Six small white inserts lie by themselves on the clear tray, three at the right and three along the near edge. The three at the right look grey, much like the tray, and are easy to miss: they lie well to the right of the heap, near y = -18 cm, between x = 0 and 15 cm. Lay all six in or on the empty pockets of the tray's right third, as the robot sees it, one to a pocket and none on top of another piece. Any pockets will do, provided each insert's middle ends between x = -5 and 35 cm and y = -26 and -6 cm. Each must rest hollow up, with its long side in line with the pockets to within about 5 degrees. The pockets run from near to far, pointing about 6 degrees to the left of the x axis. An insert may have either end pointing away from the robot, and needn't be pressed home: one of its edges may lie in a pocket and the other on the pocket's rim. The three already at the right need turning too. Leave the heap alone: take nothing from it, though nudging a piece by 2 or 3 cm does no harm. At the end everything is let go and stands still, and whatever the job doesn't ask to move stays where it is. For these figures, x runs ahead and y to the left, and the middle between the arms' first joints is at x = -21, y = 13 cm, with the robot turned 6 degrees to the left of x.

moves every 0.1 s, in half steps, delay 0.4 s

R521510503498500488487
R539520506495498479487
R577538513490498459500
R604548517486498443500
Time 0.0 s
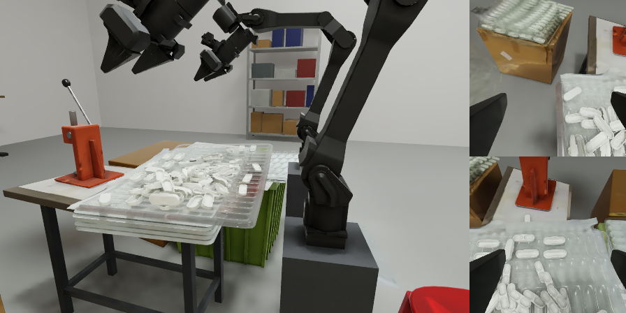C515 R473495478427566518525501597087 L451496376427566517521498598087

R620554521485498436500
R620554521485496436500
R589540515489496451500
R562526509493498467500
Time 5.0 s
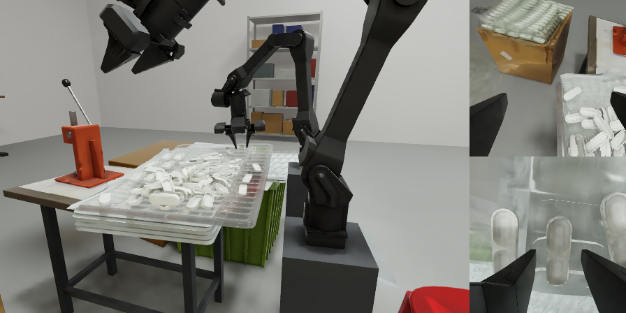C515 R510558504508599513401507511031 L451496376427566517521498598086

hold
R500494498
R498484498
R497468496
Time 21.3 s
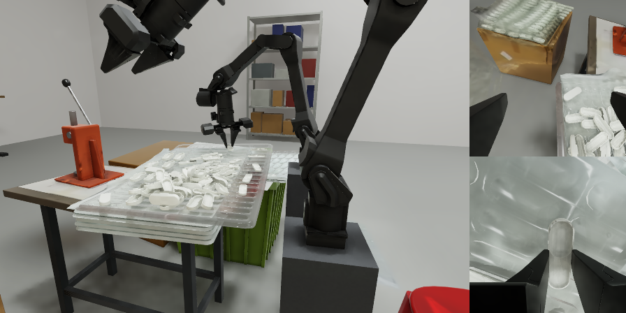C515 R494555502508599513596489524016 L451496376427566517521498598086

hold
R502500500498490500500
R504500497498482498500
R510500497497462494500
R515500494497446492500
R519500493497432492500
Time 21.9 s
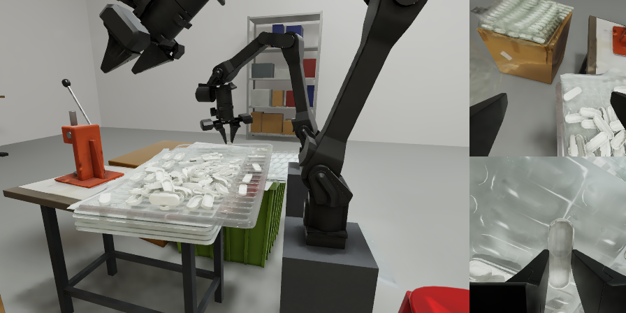C515 R494552502508599513596489525016 L451496376427566517521498598086

R519500493497428490500
R520498495497426490500
R520500495497426490500
R519506493497430492500
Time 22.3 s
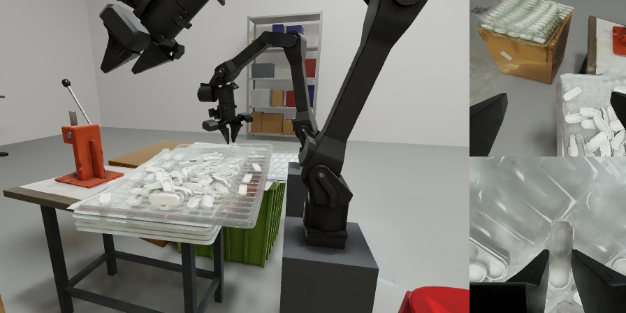C515 R496552500508599512585487551016 L451496376427566517521498598086

R517514493497434492500
R512522496497454494500
R508526499497472496500
R502524500500488500500
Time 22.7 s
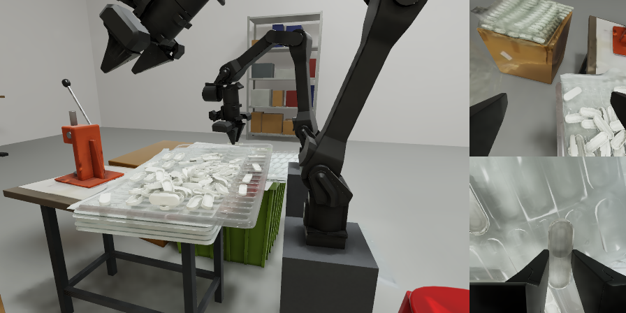C515 R500552498507599513548486587016 L451496376427566517521498598086

R500522500
R500516500
R500512500
R500508498
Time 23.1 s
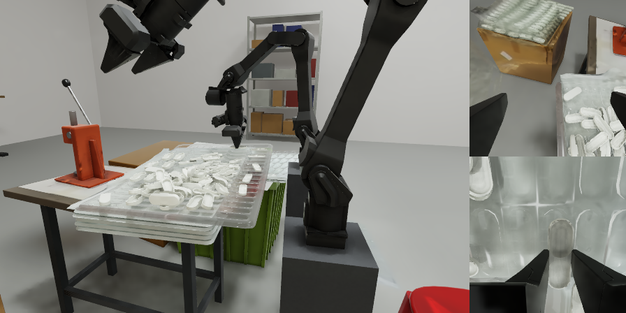C515 R503556497507599512521487597016 L451496376427566517521498598086

hold
hold
hold
hold
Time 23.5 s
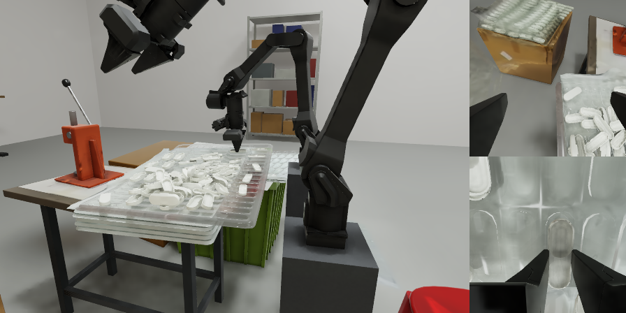C515 R503559497506599512519487597016 L451496376427566517521498598086

R500500500500502500511
R500500500500502500511
R502480500500500500507
R500458500
R501452496500494498512
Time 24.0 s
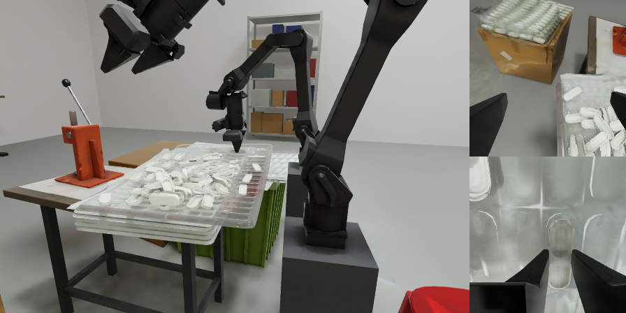C515 R503560497506599512520487597018 L451496376427566517521498598086

R505458489500488498512
R510466472498470498505
R515470462497456496500
R520482445495440495500
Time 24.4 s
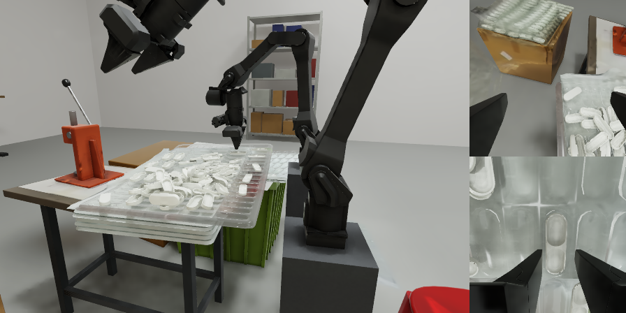C515 R503555497506599512520487597030 L451496376427566517521498598086

R525490434495430493500
R526498430495424493500
R526504430495422493500
R526506428495422493500
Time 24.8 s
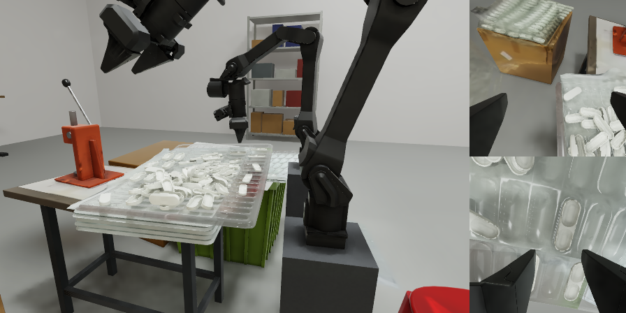C515 R506548491506599512496488599037 L451496376427566517521498598086

R526506428495422493500
R526506430495422493500
R526506432495424493500
R522504440495436493500
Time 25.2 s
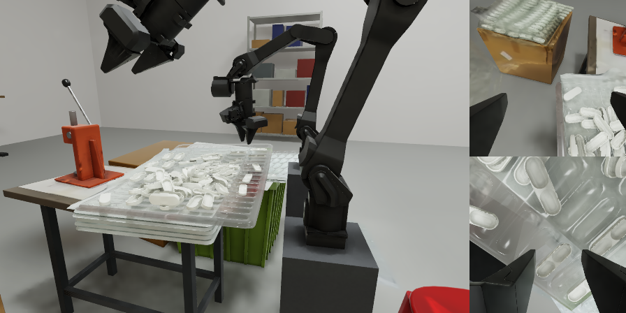C515 R512547476505599510446494584037 L451496376427566517521498598086

R519504449497446494500
R512502468498464498500
R509502480498476498500
R505500493500490498500
